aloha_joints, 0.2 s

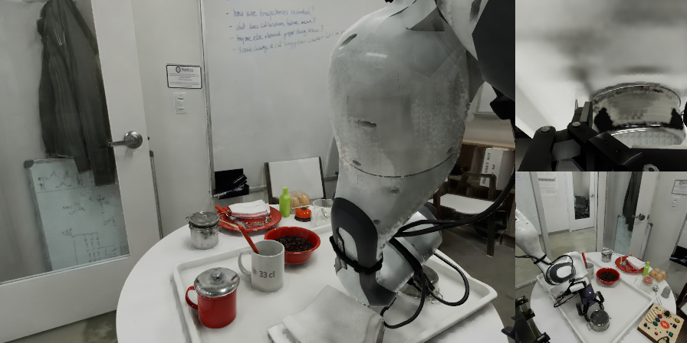R joints 62 78 -41 -124 44 160 89, 449 -96 22, -4 -62 -79, 100 -8 1, 82. Camera 127 475 446, 86 -45 -25, -47 -88 -1
[1.085, 1.358, -0.712, -2.158, 0.773, 2.795, 1.548, 0.97]

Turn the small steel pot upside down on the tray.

[1.085, 1.358, -0.712, -2.157, 0.772, 2.794, 1.549, 0.55]
